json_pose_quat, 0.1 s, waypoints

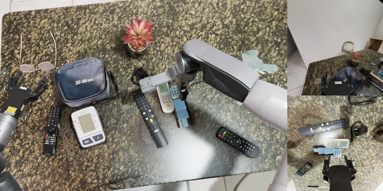R 456 -136 78, 0 0 -100, 98 19 0, 58. L 462 320 241, 91 -27 -30, -28 -96 1, 70. Camera 182 3 986, 27 -1 -96, -5 -100 0
{"right": {"position": [0.456, -0.136, 0.078], "rotation": [0.000, -0.636, -0.771, 0.001], "gripper": 0.058}, "left": {"position": [0.462, 0.320, 0.241], "rotation": [0.090, 0.798, -0.111, 0.586], "gripper": 0.070}}

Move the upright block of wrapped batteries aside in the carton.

{"right": {"position": [0.457, -0.136, 0.069], "rotation": [-0.001, -0.635, -0.773, 0.002]}}
